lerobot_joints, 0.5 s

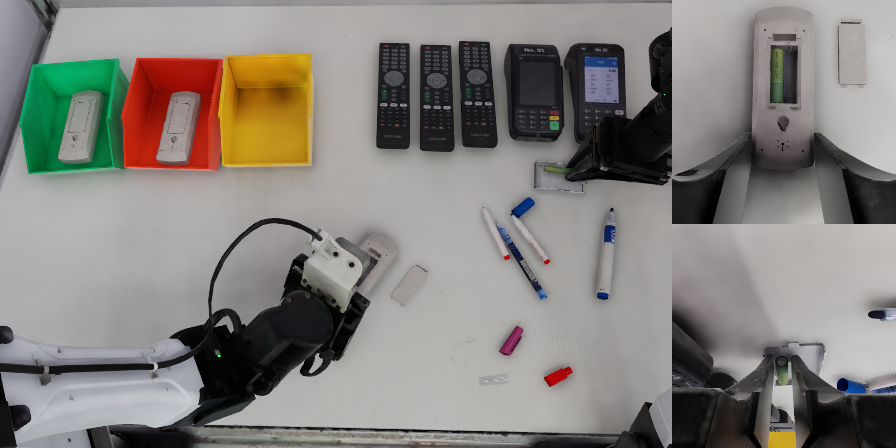R joints -9 124 90 -57 -7 93, 405 -316 15, 0 12 -99, -98 21 2, 14. L joints -63 89 23 28 -23 -16, 202 32 19, 68 -47 -56, -58 -82 0, 49. Camera 1 3 703, 42 4 -91, 2 -100 -4
{"right_j1.pos": -9.4, "right_j2.pos": 123.5, "right_j3.pos": 89.6, "right_j4.pos": -57.4, "right_j5.pos": -7.3, "right_j6.pos": 92.7, "right_grip.pos": 17, "left_j1.pos": -63.0, "left_j2.pos": 88.8, "left_j3.pos": 23.1, "left_j4.pos": 27.8, "left_j5.pos": -23.0, "left_j6.pos": -16.1, "left_grip.pos": 56}

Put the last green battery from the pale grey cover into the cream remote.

{"right_j1.pos": -9.4, "right_j2.pos": 123.3, "right_j3.pos": 89.1, "right_j4.pos": -57.1, "right_j5.pos": -7.2, "right_j6.pos": 92.6, "right_grip.pos": 2, "left_j1.pos": -63.1, "left_j2.pos": 88.7, "left_j3.pos": 23.5, "left_j4.pos": 26.3, "left_j5.pos": -23.0, "left_j6.pos": -16.1, "left_grip.pos": 35}
